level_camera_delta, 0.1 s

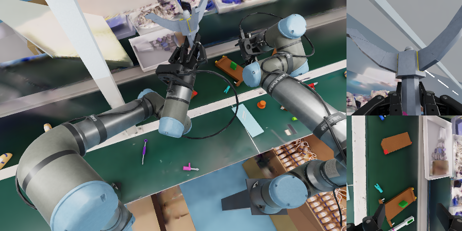R 299 679 674, -27 85 46, -30 -53 80, 88. L 55 439 512, 24 -33 91, 81 -45 -37, 32. Camera 1008, -2 89 46, 100 2 0

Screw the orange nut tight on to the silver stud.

R598631488470539496499 L500500500500500500469
